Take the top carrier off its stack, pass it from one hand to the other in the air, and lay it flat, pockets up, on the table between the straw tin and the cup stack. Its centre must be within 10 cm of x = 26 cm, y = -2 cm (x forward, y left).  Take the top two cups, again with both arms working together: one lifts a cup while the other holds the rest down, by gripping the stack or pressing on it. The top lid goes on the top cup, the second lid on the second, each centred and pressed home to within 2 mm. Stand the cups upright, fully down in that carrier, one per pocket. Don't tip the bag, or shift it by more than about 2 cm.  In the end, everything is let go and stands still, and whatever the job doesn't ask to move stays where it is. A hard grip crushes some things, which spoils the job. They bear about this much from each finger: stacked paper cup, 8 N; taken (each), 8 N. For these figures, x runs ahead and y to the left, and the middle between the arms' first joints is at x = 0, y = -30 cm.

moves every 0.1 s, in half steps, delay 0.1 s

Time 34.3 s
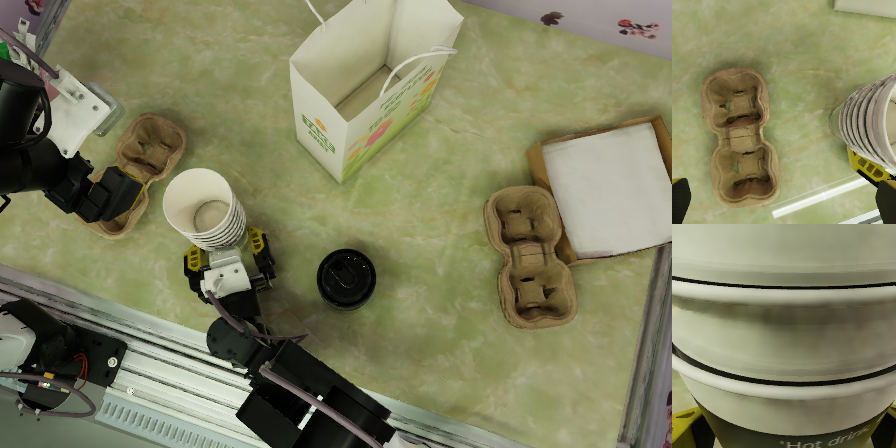C576 R456708298472512595596498528072 L431659309530588537576501435092

L560466446506532492500
L555470445506530492500
L542486456506520492500
L531496468504512492500
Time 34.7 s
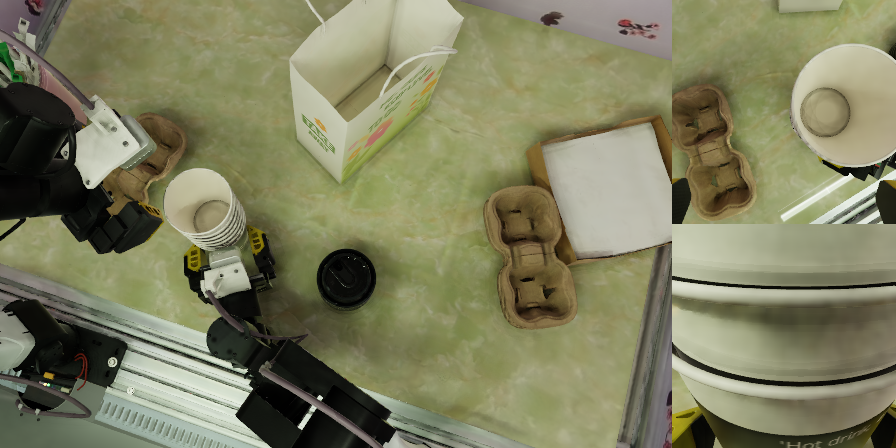C576 R456708298472512595596498528072 L440658302536588532564501423092

L522508478504504494500
L520514489504500494500
L520512495504500494500
L520504502506498492500
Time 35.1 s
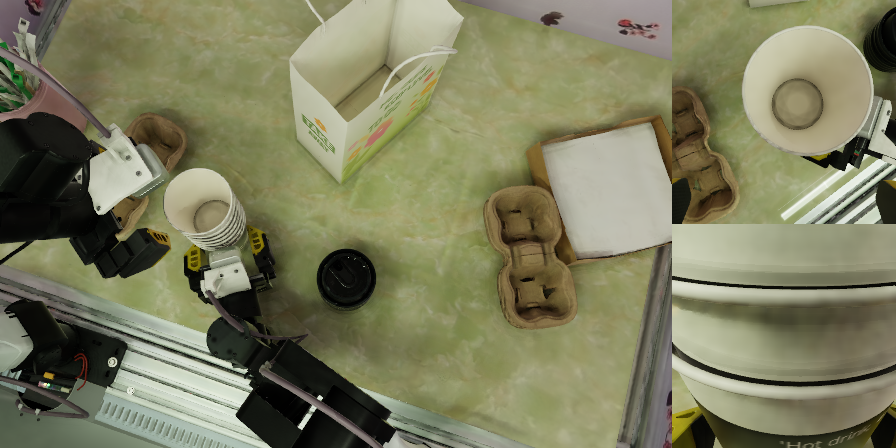C576 R456708298472512595596498528072 L443660295539588527557500418092

L520500502508498491500
L520500502508498493500
L520500502508498493500
L518498502506498494500
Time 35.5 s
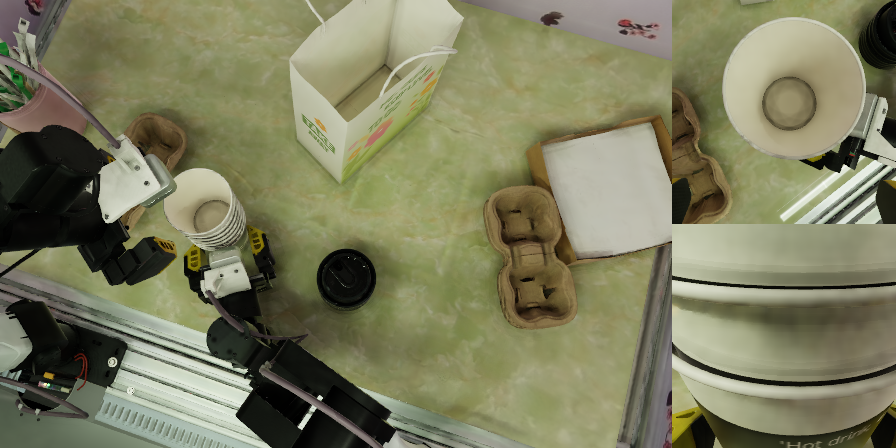C576 R456708298472512595596498528072 L444663293540588526556499417092

L515496506506496494500
L511490509506496494500
L510488509506496494500
L510488509506496494500
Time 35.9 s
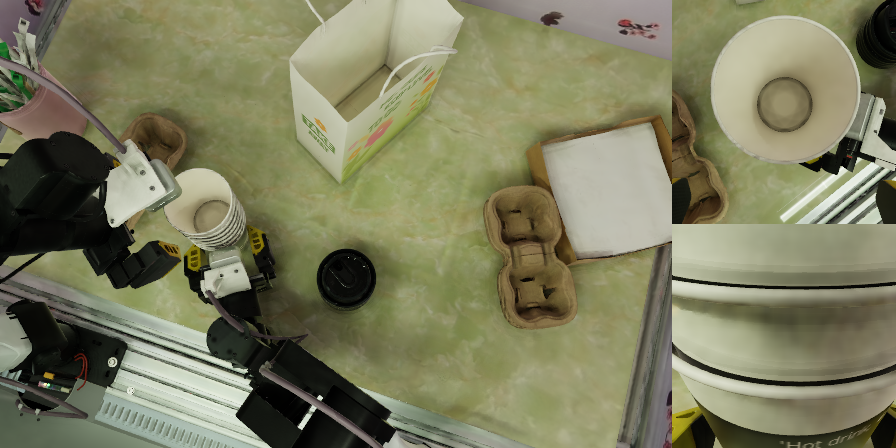C576 R456708298472512595596498528072 L445664293540588526555499417092

L510488509506496494500
L510488509506496494500
L509490508506496494500
L506492504505498496500
L503496503
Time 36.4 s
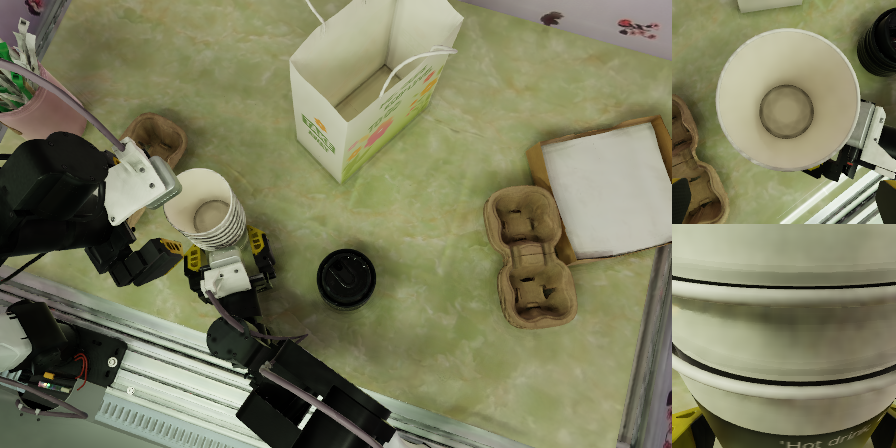C576 R456708298472512595596498528072 L446663293541587528556500417092

hold
hold
hold
hold
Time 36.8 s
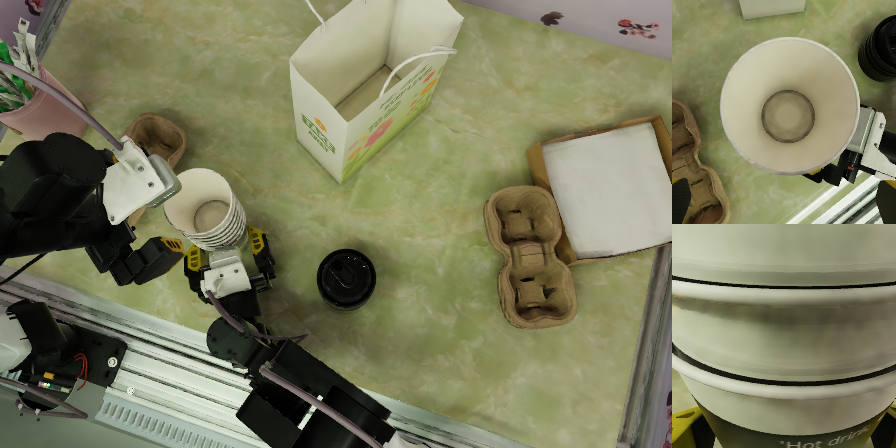C576 R456708298472512595596498528072 L446662294542585530557501418092

L510510505499500498500
L521516512501500497500
L529530516
L533534516
L529530516
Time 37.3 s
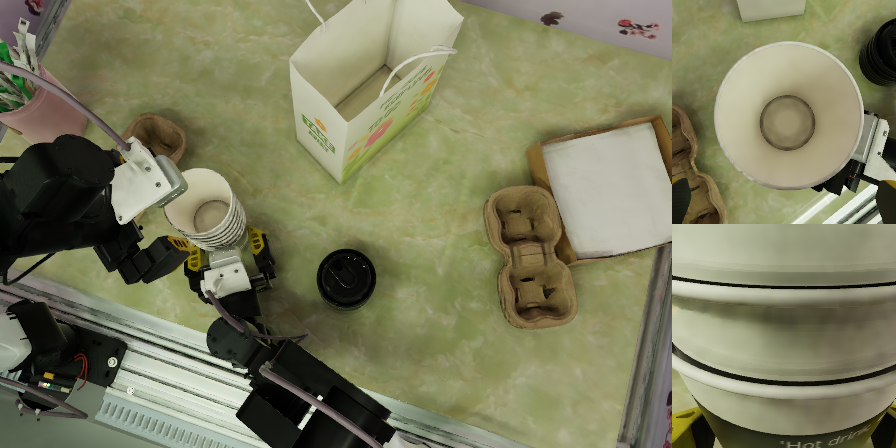C576 R456708298472512595596498528072 L448665295543585530557501418092

L531522517
L530512519
L530512519
L524512515
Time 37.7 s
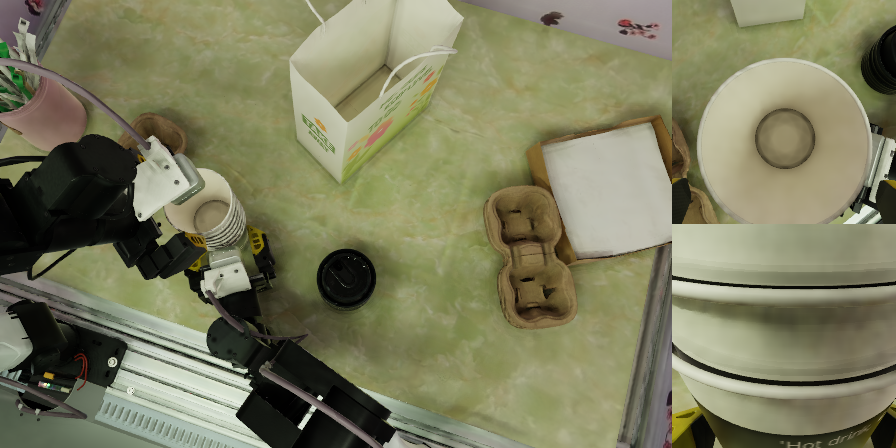C576 R456708298472512595596498528072 L452668297544585531557500418092

L522508514499500503500
L519506513
L522506514
L522500516
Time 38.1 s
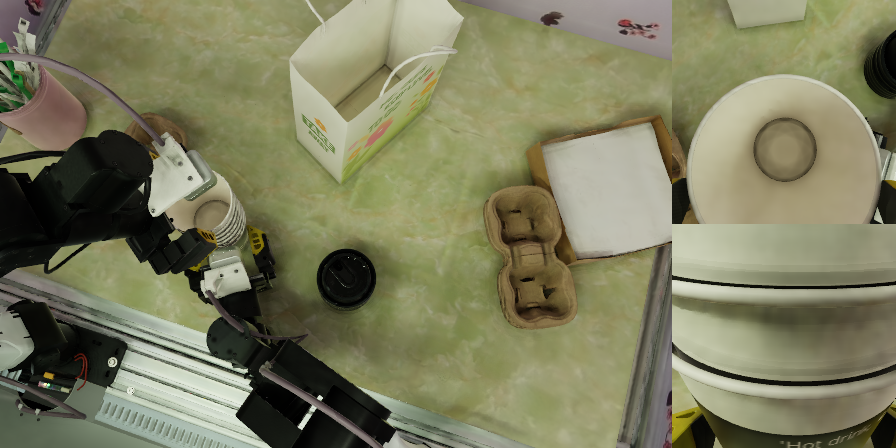C576 R456708298472512595596498528072 L454670298543585530557501418092

L522494514
L518490511
L516488509
L513486508
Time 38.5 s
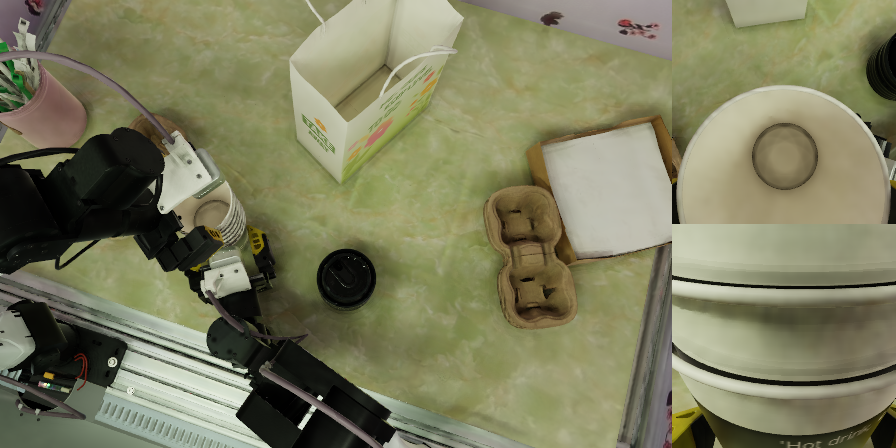C576 R456708298472512595596498528072 L455672299541586529557501418092

L513486508
L511488509
L511486509
L511488507
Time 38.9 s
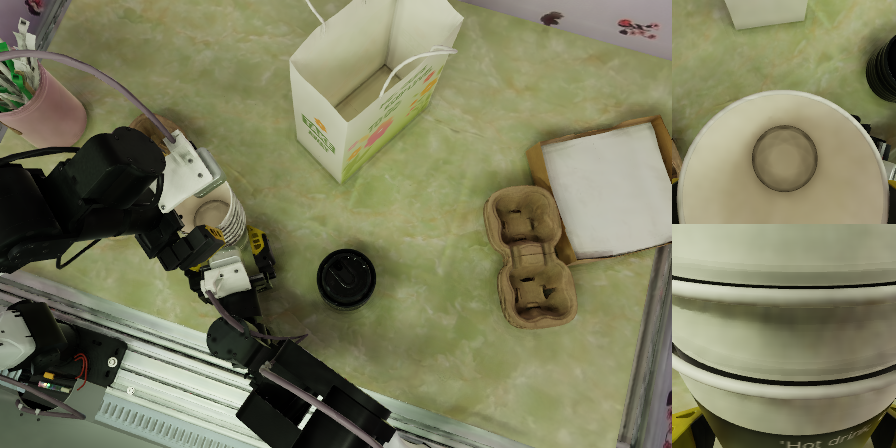C576 R456708298472512595596498528072 L456671299542586530557501418092

L506490504
L503496501
hold
L500500500498500501493
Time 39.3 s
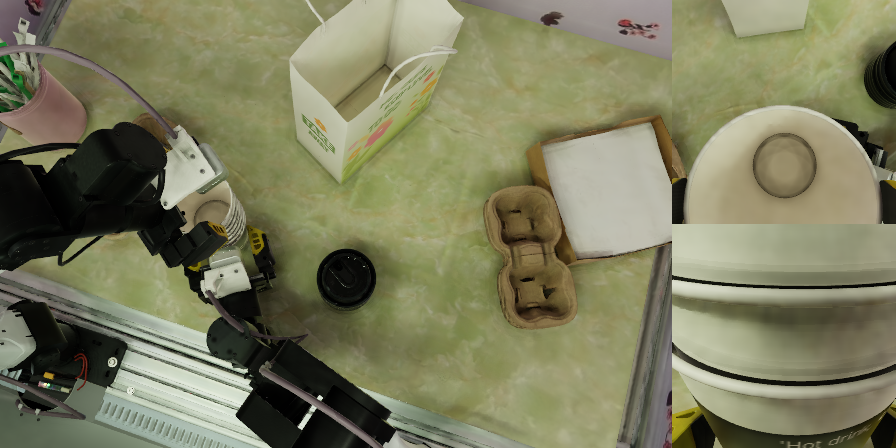C576 R456708298472512595596498528072 L457670300543585530557501418092

L500500500498500501493
hold
hold
hold
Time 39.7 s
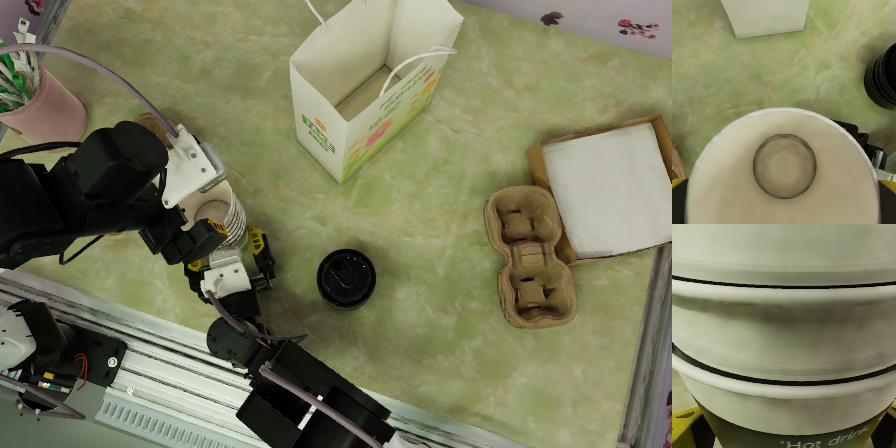C576 R456708298472512595596498528072 L457670300543585530557501418087

hold
hold
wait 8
L494494496498500505500
L489486491496500508500
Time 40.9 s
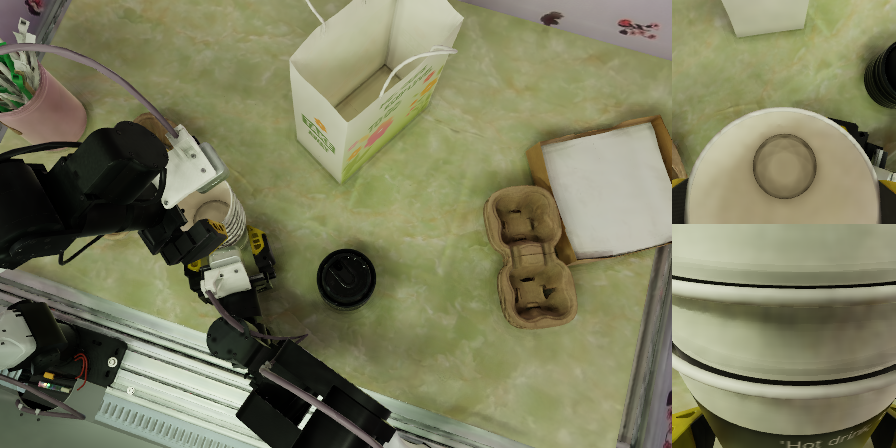C576 R456708298472512595596498528072 L457670300542585530557501418087

L486456490496500508500
L483432489494500508500
L484412491494500508500
L483406489494500508500
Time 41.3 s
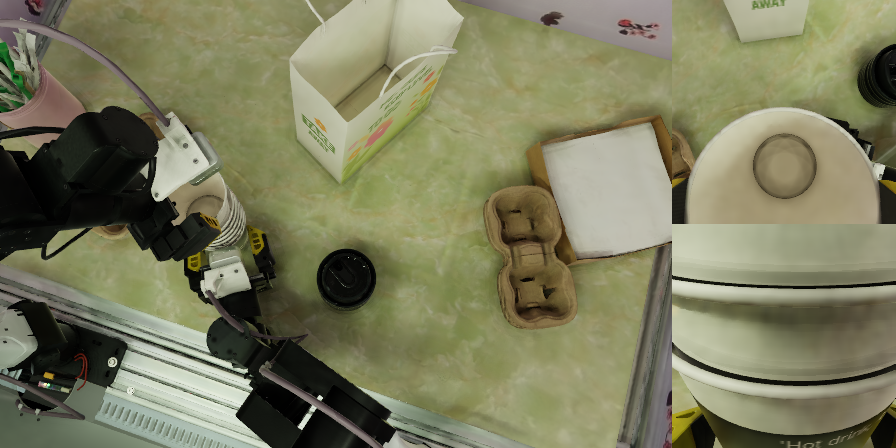C576 R456708298472512595596498528072 L457660300542586530557501418087

L477410495494498508500
L475412500494496508500
L457448523494484506500
L437482545496474506500
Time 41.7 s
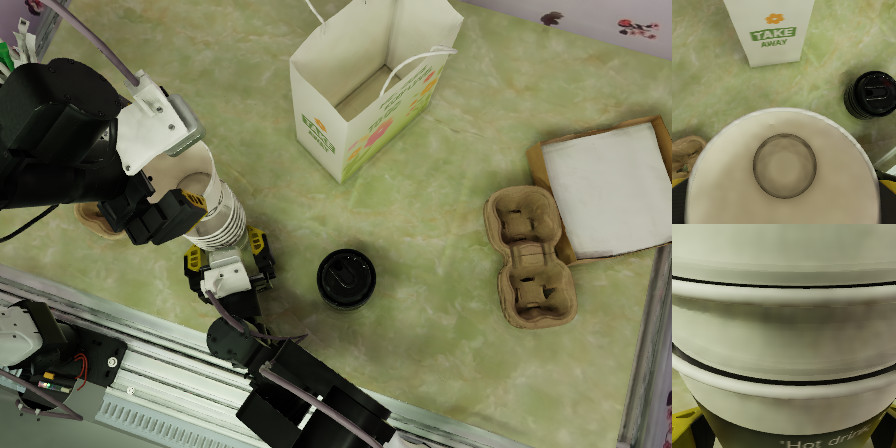C576 R456708298472512595596498528072 L457640301544584532558501418087

L430512549494470508500
L435516552497470503500
L438516553500470500500
L437516555502470499500
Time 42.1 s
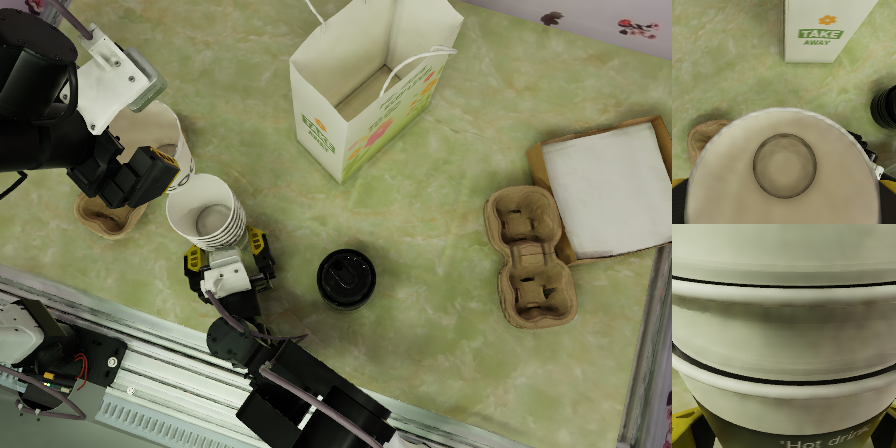C576 R456708298472512595596498528072 L448639310537585538570501429087

L440526554505472496500
L445530557508474493500
L448536558508474493500
L459546552510478492500
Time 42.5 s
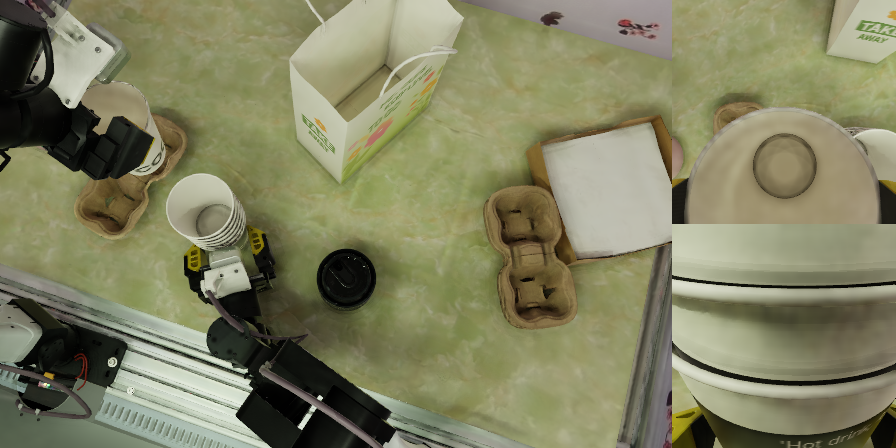C576 R456708298472512595596498528072 L436644318528586542582501443087

L469558546510482492500
L473568539511486494500
L477566537511488494500
L478566535511488494500
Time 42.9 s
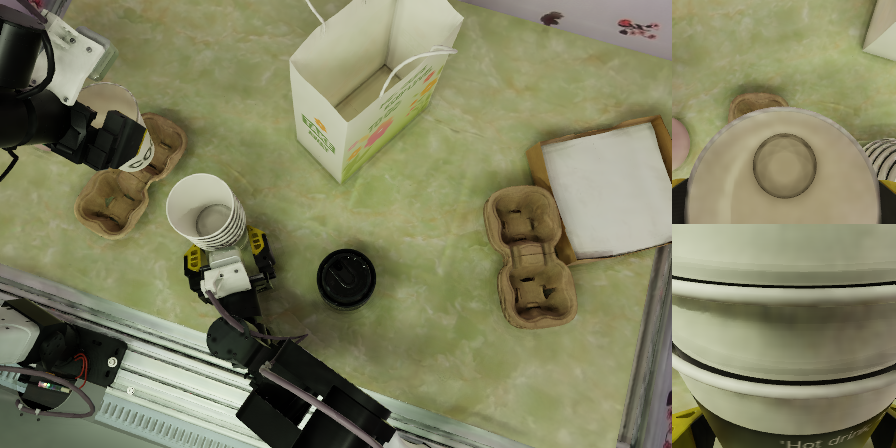C576 R456708298472512595596498528072 L430656323523587543588501452087

L481564532511490494500
L486546528511492494500
L489538525513494494500
L489530523513494494500
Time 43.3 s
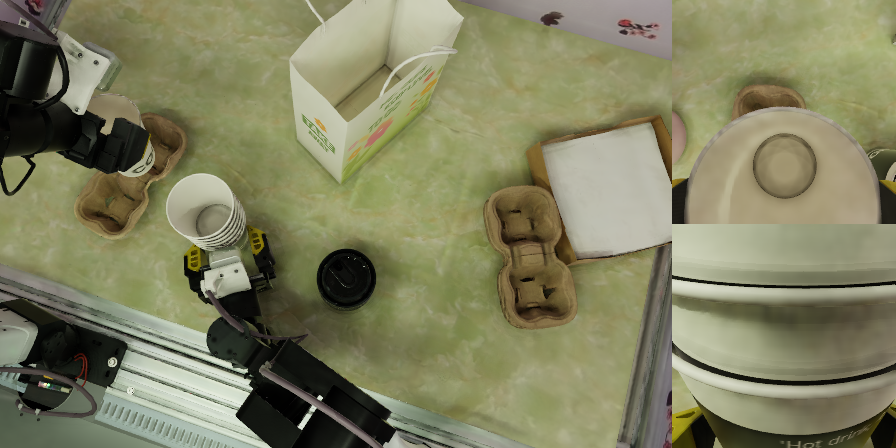C576 R456708298472512595596498528072 L426667326520588544590501457087

L487534517509494495500
L488530515507496496500
L492524513508496497500
L492520509508498497500
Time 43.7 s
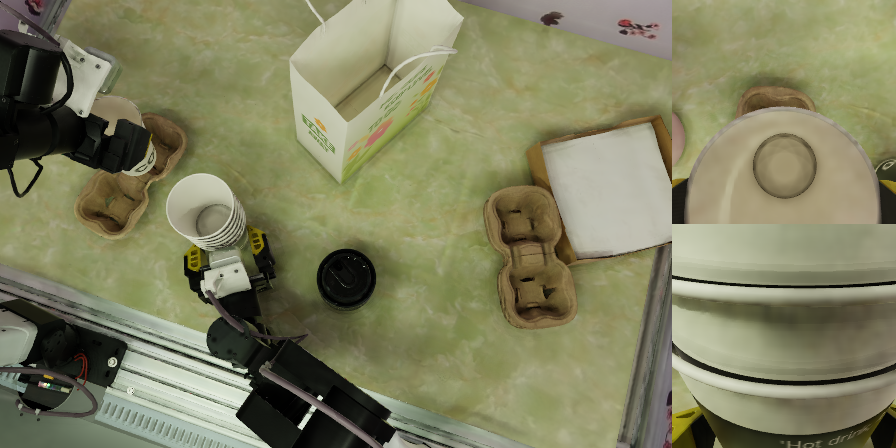C576 R456708298472512595596498528072 L424673327519587545591501459087

L492518509508498497500
L490518508508496497500
L490518508508496497500
L489518506506496498500
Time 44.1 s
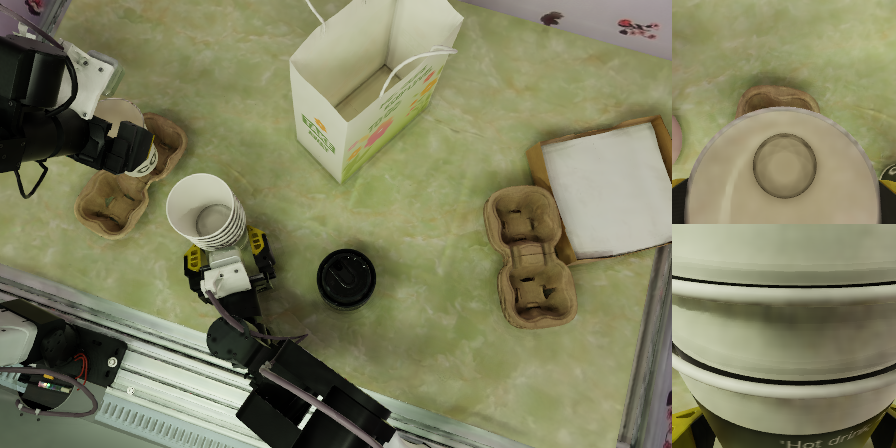C576 R456708298472512595596498528072 L424676328519587545592501460087

L489514506506498498500
L491508505505498496500
L493506504506498498500
L495506504506498498500
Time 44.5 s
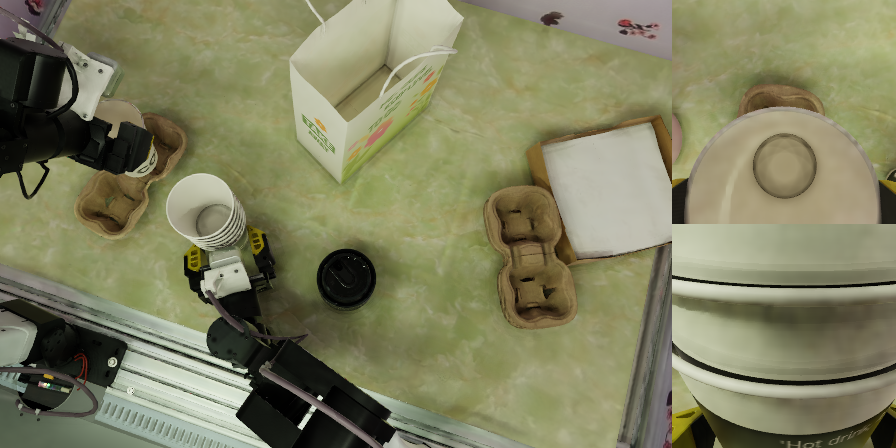C576 R456708298472512595596498528072 L423677328518587545592501461087

L496506501506500498500
L496506501506500498500
L496504501
L497498503
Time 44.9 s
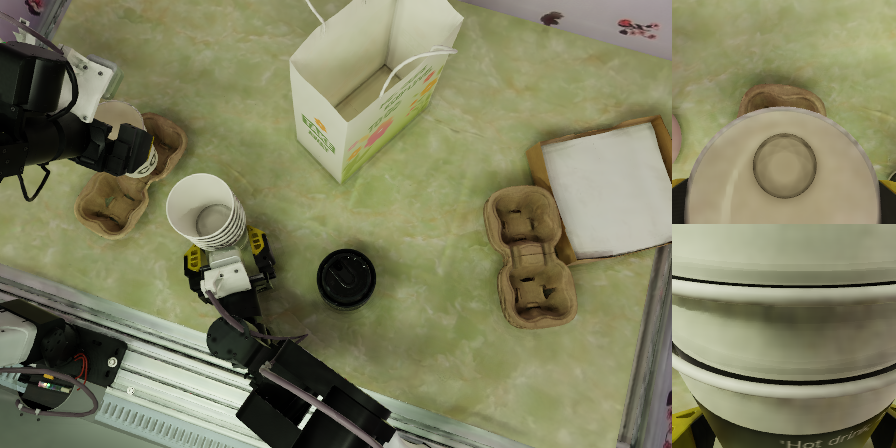C576 R456708298472512595596498528072 L423678328518587546592501461087

L499498504
hold
hold
hold
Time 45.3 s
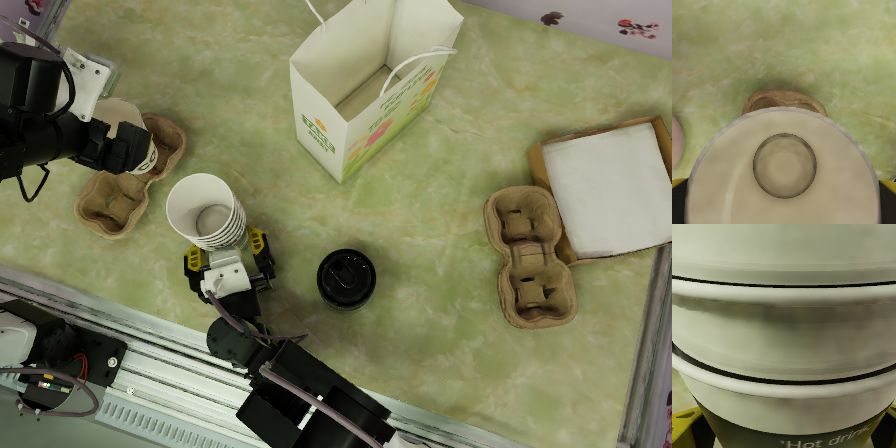C576 R456708298472512595596498528072 L423678329519586548592501462087

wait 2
L503502509
L506502519502500499500
L509506533
L514510546501498497500
L514518546
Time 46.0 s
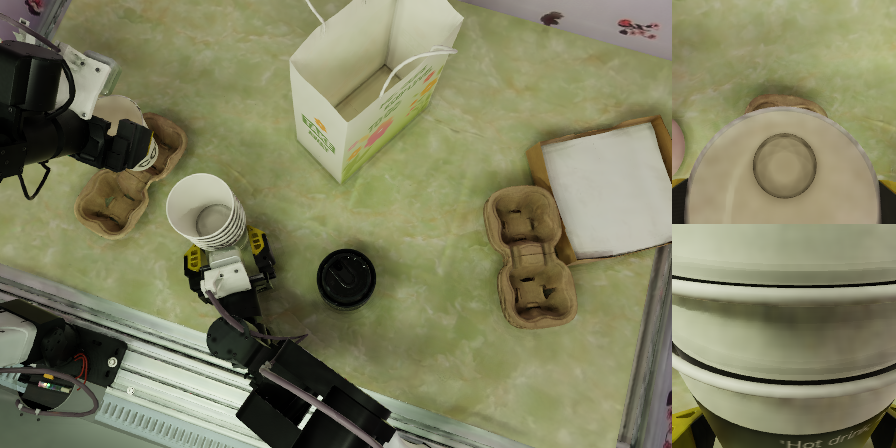C576 R456708298472512595596498528072 L423678331519585549592501462087

L514518542
L515516531
L512522521
L509536514
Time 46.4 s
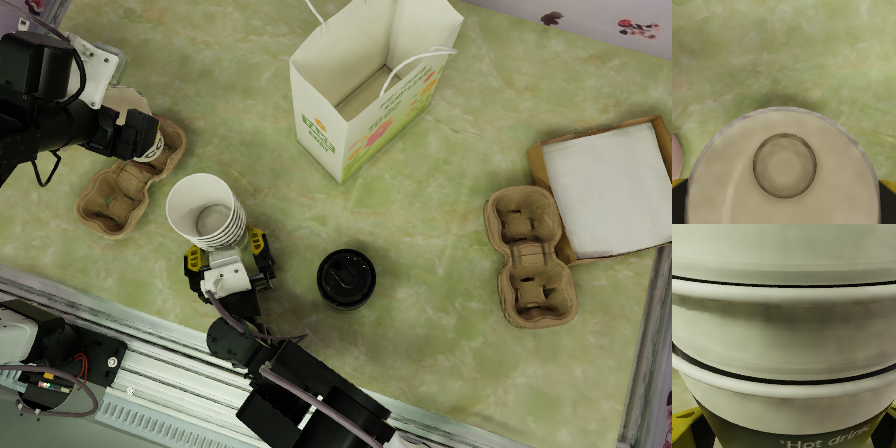C576 R456708298472512595596498528072 L424681335519585550593501463087

L507548508
L506550506
L509546508
L510540509
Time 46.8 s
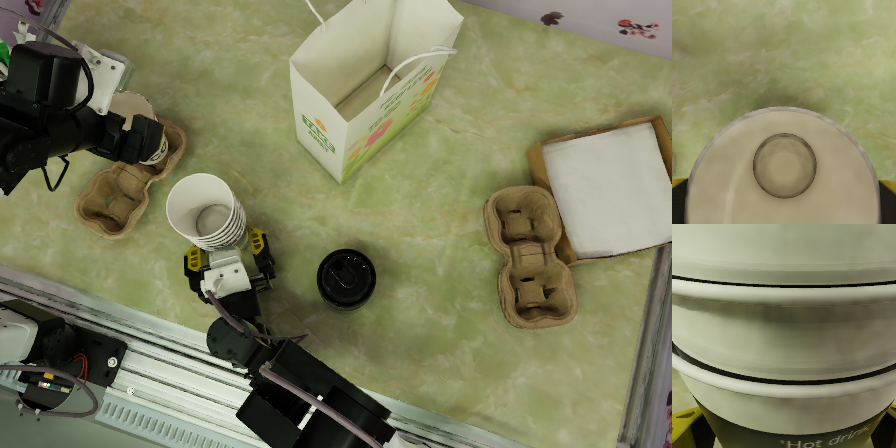C576 R456708298472512595596498528072 L424686335519584550593501463087

L509534508
L508530506
L506530504496500499500
L507530502
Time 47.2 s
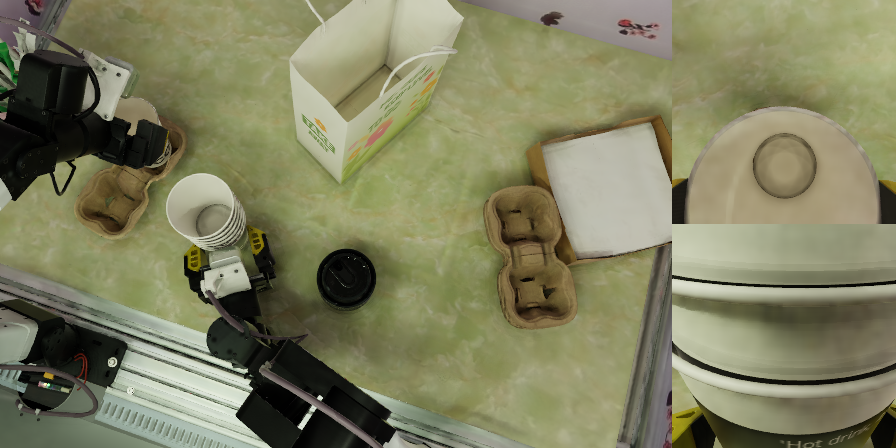C576 R456708298472512595596498528072 L424690336519584550593501463087

L507530502
L506532500494500502500
L506526500494500502500
L507520502494500502500
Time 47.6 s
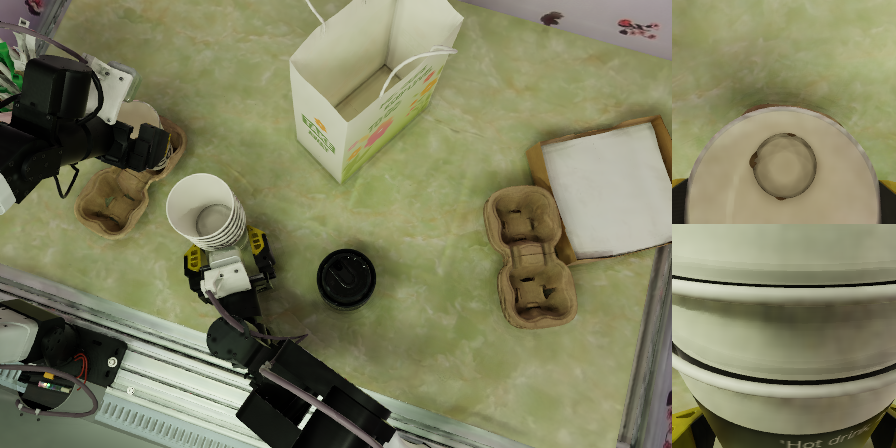C576 R456708298472512595596498528072 L424693335519584550593501463087

L504518501
L504516501
L506516500
L506516500
L504514501
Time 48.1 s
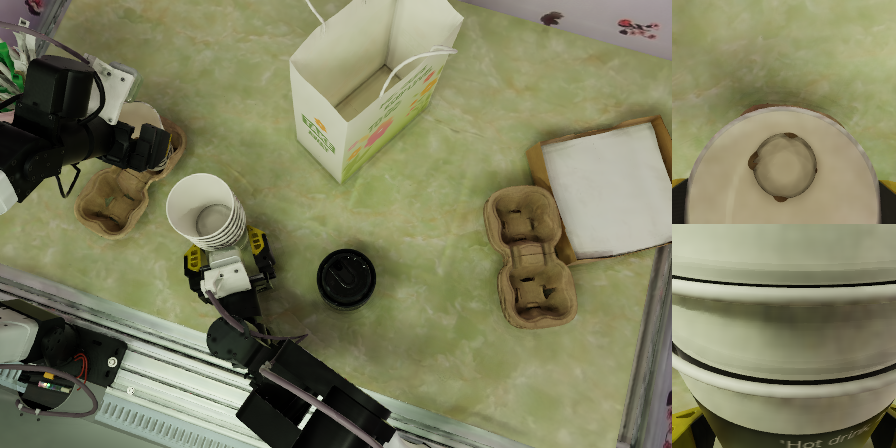C576 R456708298472512595596498528072 L424694336518585549593501463087

L503508501
hold
hold
hold
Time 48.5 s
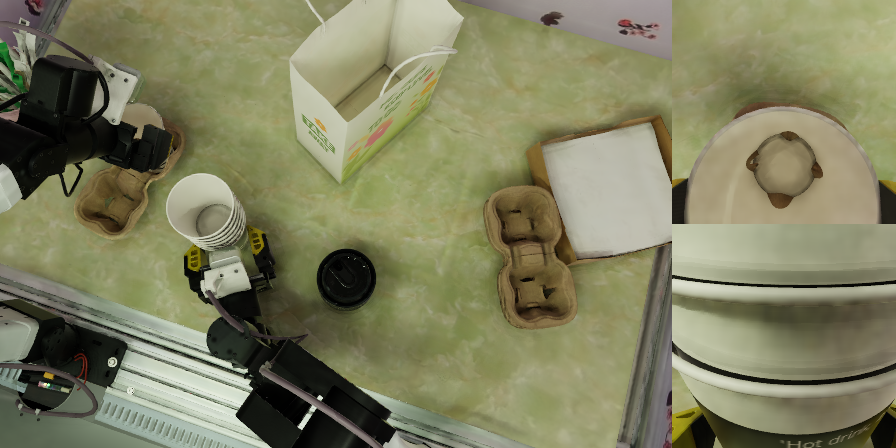C576 R456708298472512595596498528072 L424695336518586548593501463087

L500500500499500498506
L500498500499500498506
hold
hold
hold
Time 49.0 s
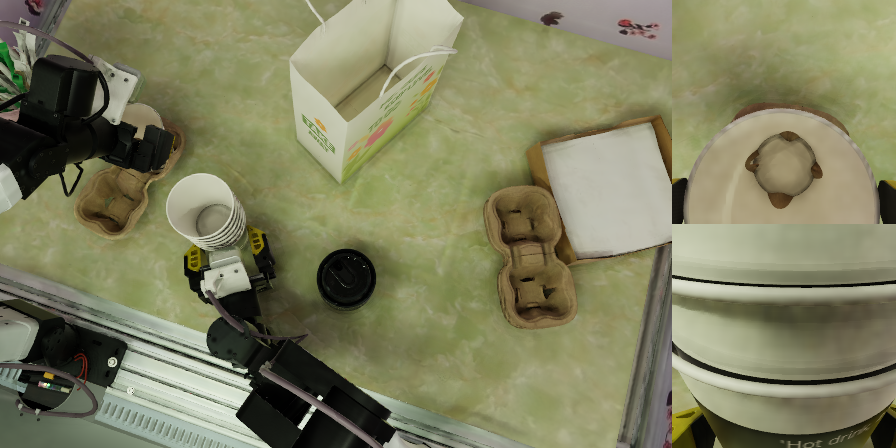C576 R456708298472512595596498528072 L424695336518586548593501463092

hold
L499486492496500501500
L497474484492500503500
L497446478491504503500
L498420475492506503500
L502402451492514503500
L507398422491522503500
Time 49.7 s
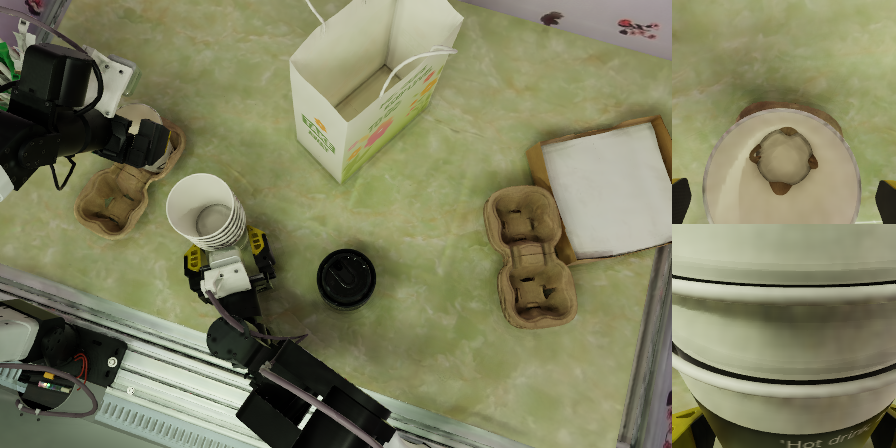C576 R456708298472512595596498528072 L424688335518587546593501463092

L511396397491532503500
L516396387491536505500
L526412383491540505500
L533426381492544507500
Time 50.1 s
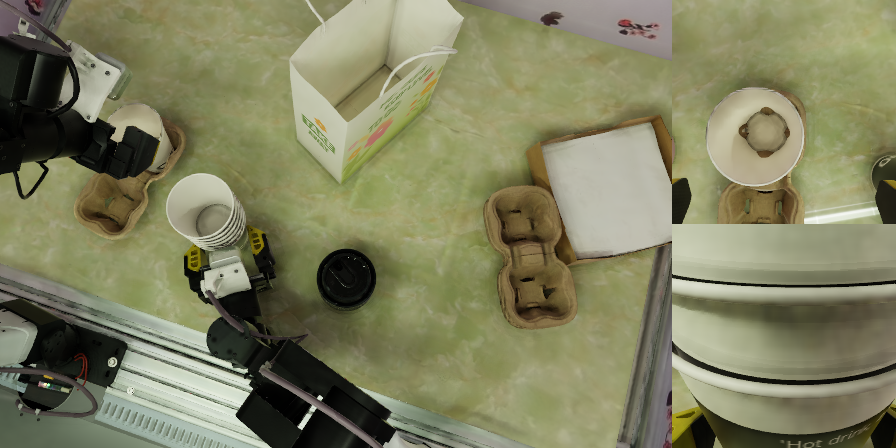C576 R456708298472512595596498528072 L428672325523587543587501451092

L540448387492544507500
L540462395494542506500
L529472418495532504500
L530474426499532503500
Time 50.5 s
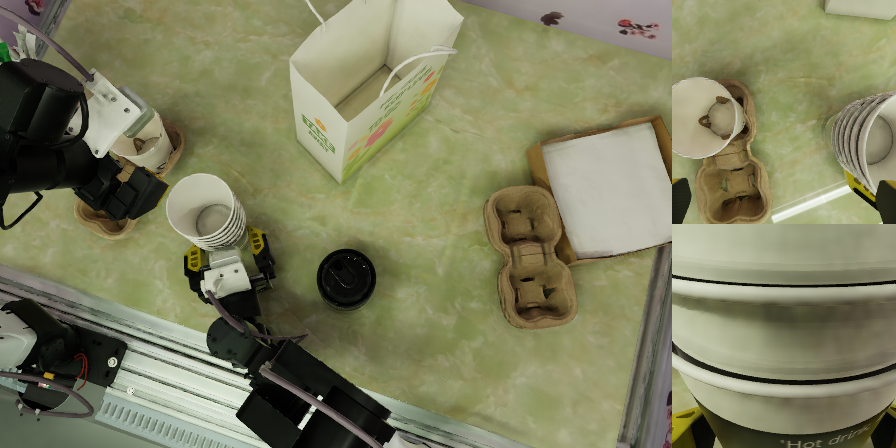C576 R456708298472512595596498528072 L437665311530589535574501433092

L532472432500530500500
L534470433502530499500
L522486446502522499500
L510502461502512499500
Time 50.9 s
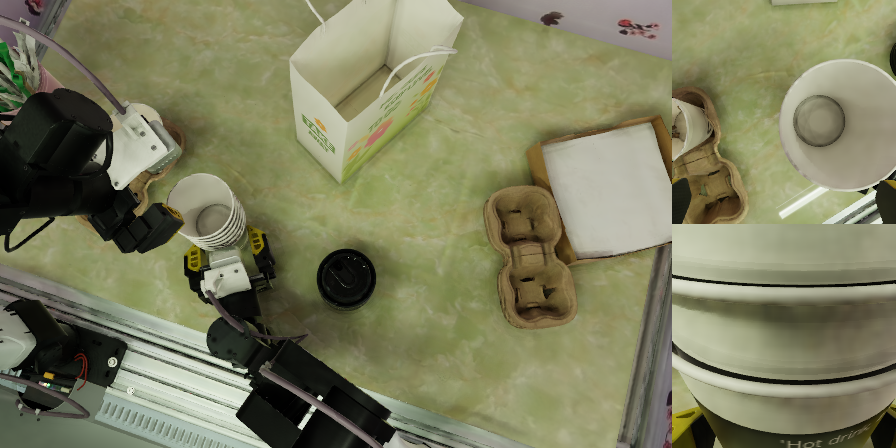C576 R456708298472512595596498528072 L444664301535589528562500422092

L500512470502506499500
L498518475
L501514483502502499500
L502508489
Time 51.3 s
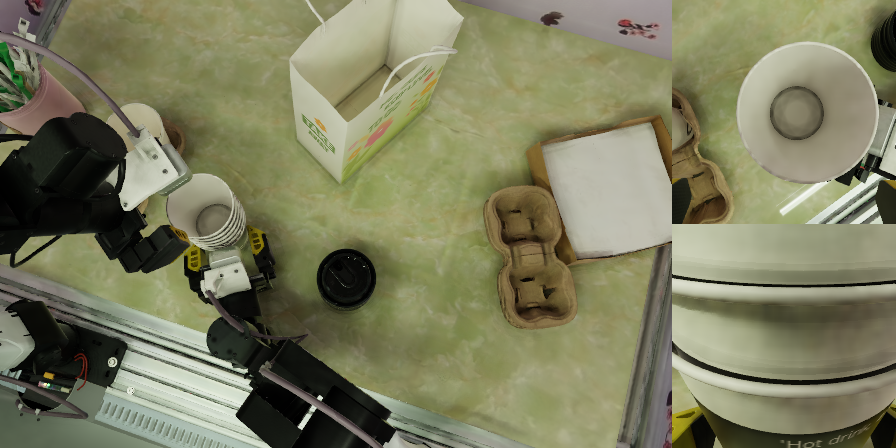C576 R456708298472512595596498528072 L446666297536590525558499419092

L503506490
L501508489506502498500
L501508489
L497502492506500498500
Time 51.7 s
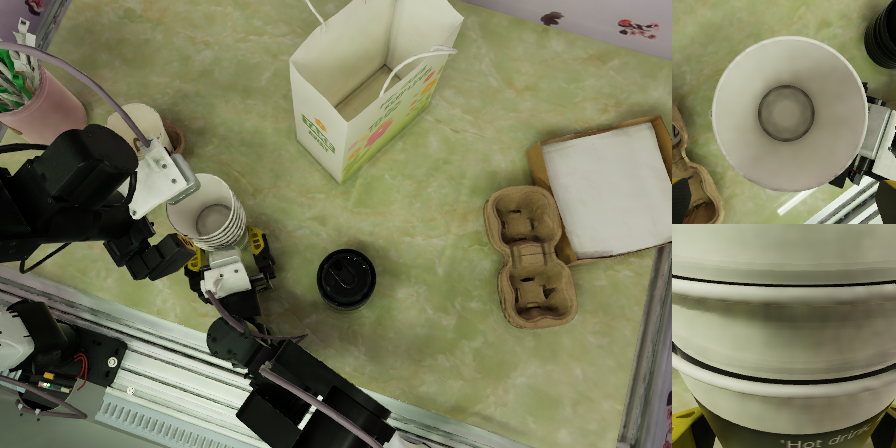C576 R456708298472512595596498528072 L448669295537590523557498418092

L495498498506500498500
L492494501506498500500
L492494501506498500500
L492494501506498500500
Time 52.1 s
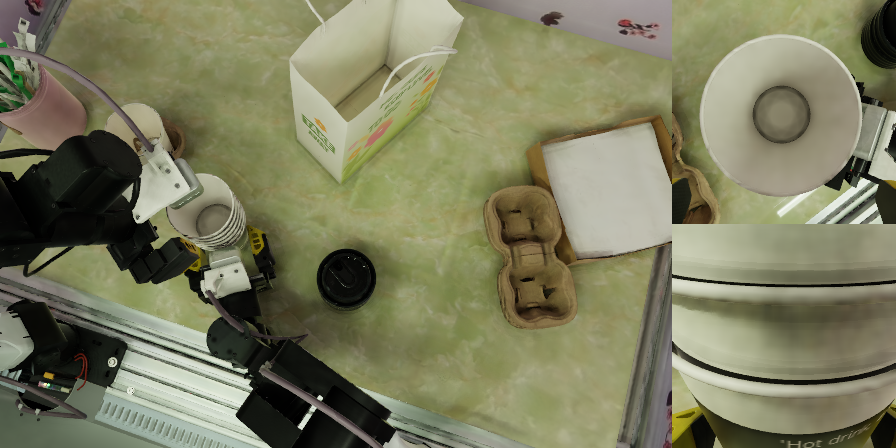C576 R456708298472512595596498528072 L449670294537590523556498417092

L491494499
L491496499
L494498500
hold
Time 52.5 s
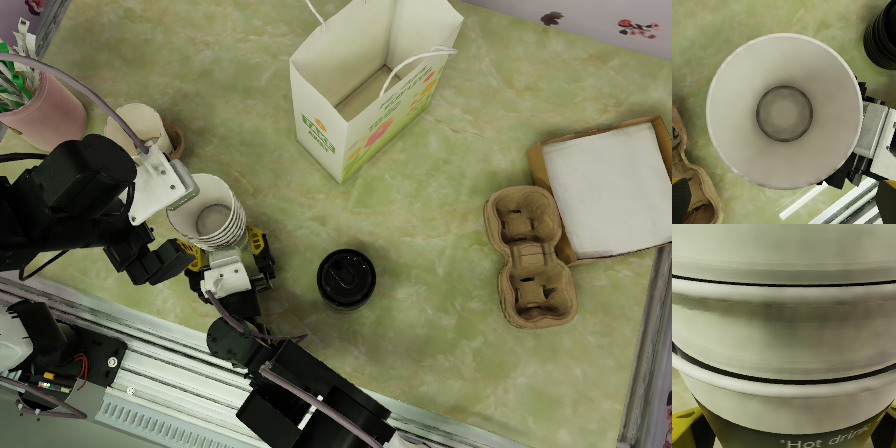C576 R456708298472512595596498528072 L448669294538589526557500418092

hold
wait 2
L510508505
L518514511501500497500
L526524514
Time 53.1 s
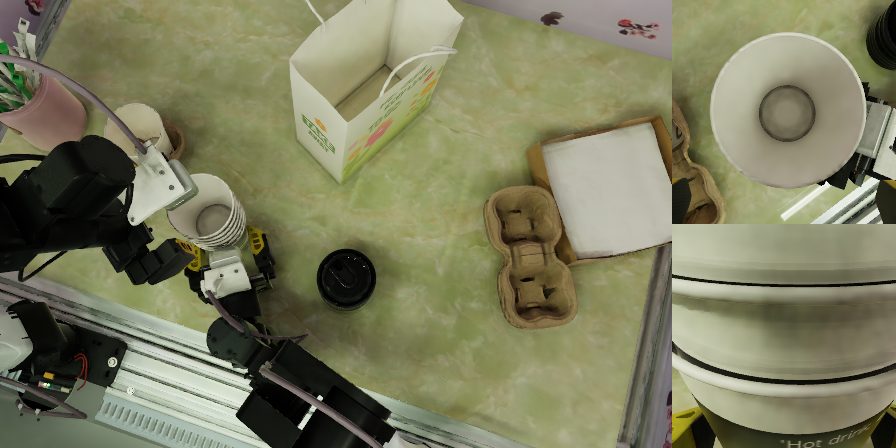C576 R456708298472512595596498528072 L448669294538589527557501418092

L531530517
L527524516
L527516518
L527508518
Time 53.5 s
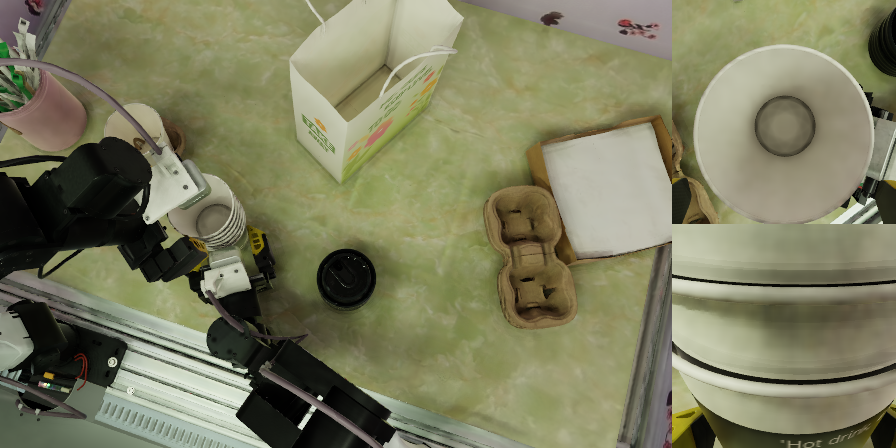C576 R456708298472512595596498528072 L451673296538588527557501418092

L525508519
L522504514
L522500514500500500500
L522498516
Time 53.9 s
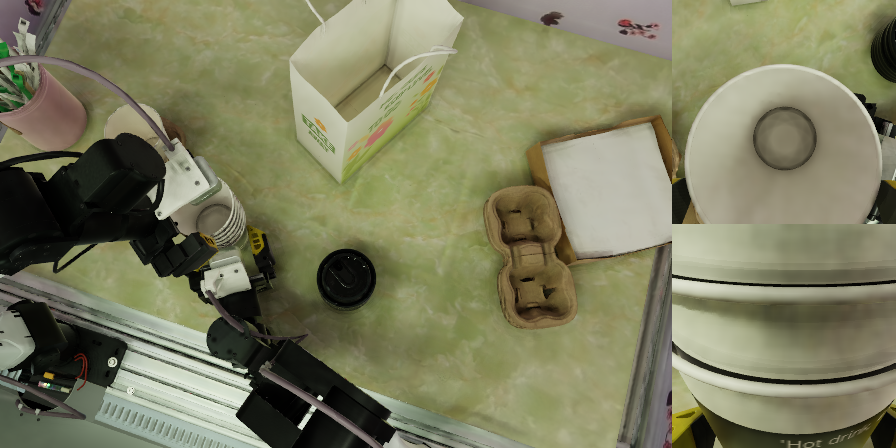C576 R456708298472512595596498528072 L453675297538589527557501418092

L525498517
L525492519500500500500
L522486516
L520482514
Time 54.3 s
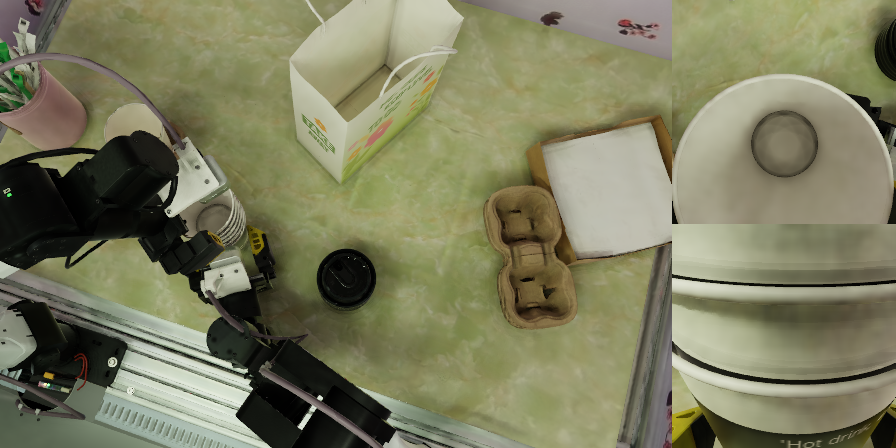C576 R456708298472512595596498528072 L454677298536590525557501418092

L514482510
L514482510
L514482510
L514482510
L509488508
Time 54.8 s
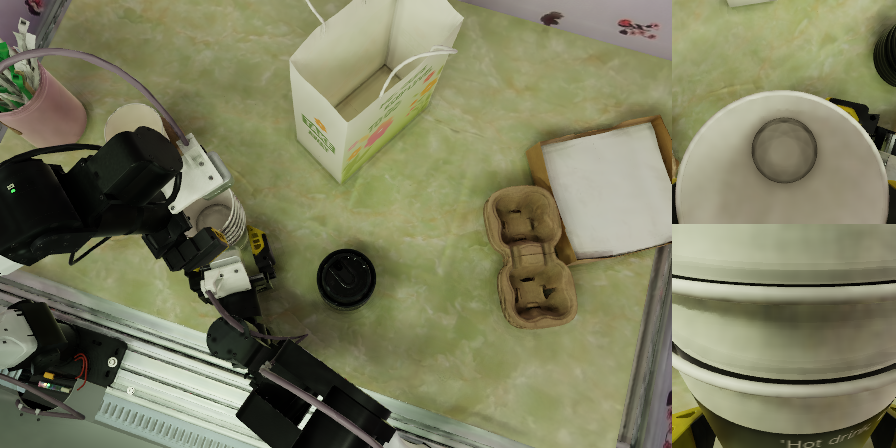C576 R456708298472512595596498528072 L456676299536590526557501418092

L503496503
hold
L500500500500500500494
L500500500500500500494
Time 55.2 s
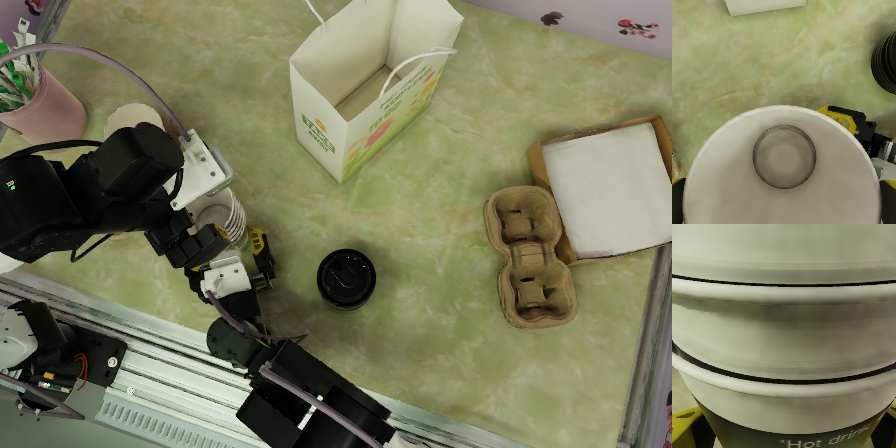C576 R456708298472512595596498528072 L457675300537589526557501418091

hold
hold
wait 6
L494492496499500503500
L487486492496500506500
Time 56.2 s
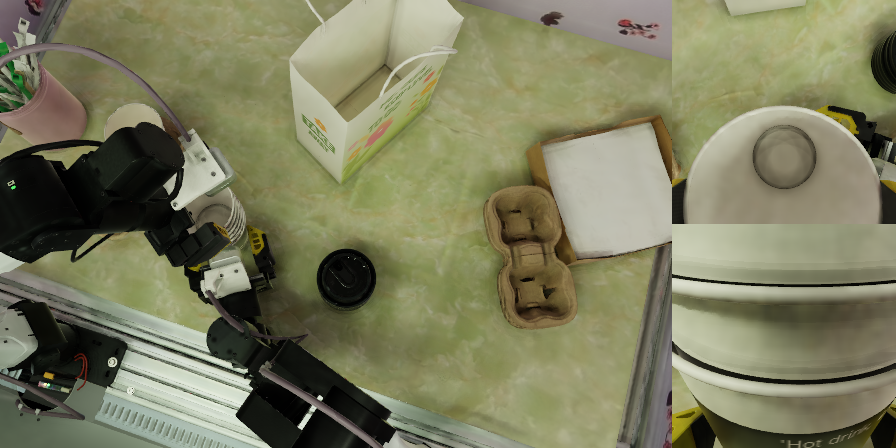C576 R456708298472512595596498528072 L457675300537589526557501418088

L484458491494500506500
L481440487492500509500
L481452487492500509500
L477454482491502511500
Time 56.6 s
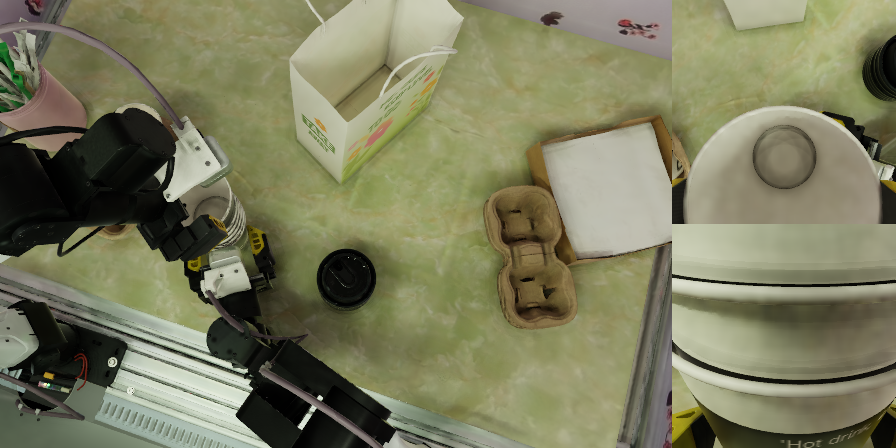C576 R456708298472512595596498528072 L458665300539588527557501418088

L475454481490500514500
L478458484490500514500
L477448489492498509500
L473448488493498511500
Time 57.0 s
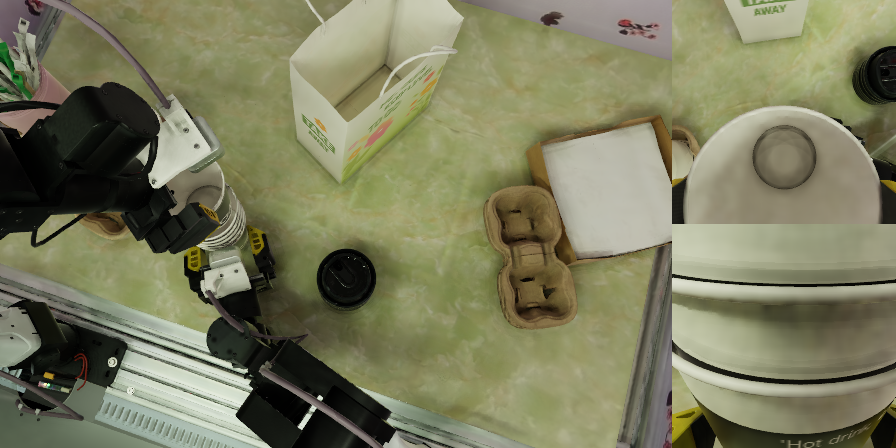C576 R456708298472512595596498528072 L457654300538588527557501418088

L476452491492496509500
L449468500494486508500
L421490510492474509500
L418502513492472509500
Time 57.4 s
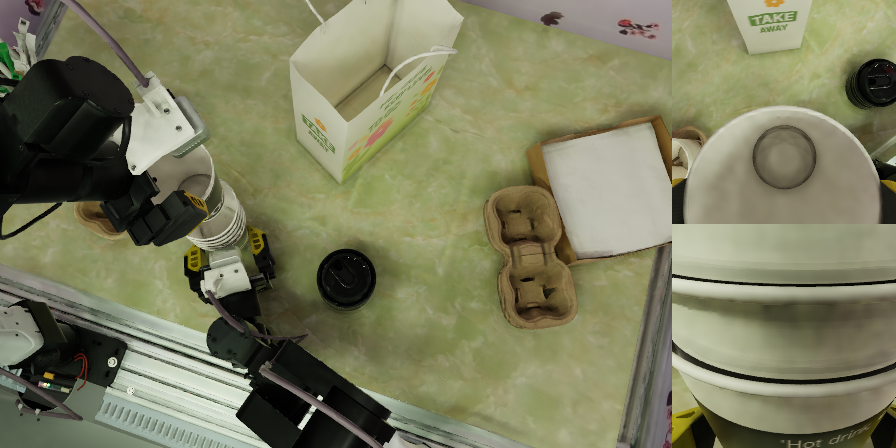C576 R456708298472512595596498528072 L456644301539588528559500419088

L408502515497470503500
L403502512502470499500
L405508511500470500500
R500500500500500500521 L412526513500470500500
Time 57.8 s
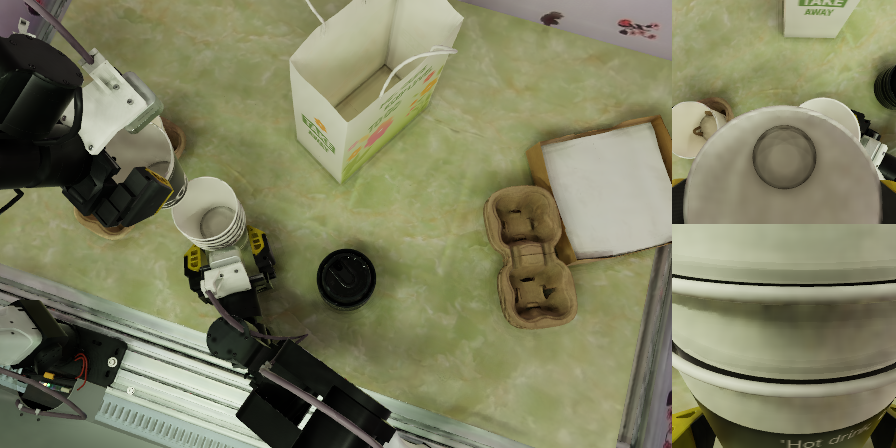C576 R456708298472512595596498528072 L445643305534588533569500428088

R500498500500500500521 L417540518498470501500
R498496501501500502511 L424548518498472501500
R499494503 L434552518501474497500
R499492503 L444558517505478496500
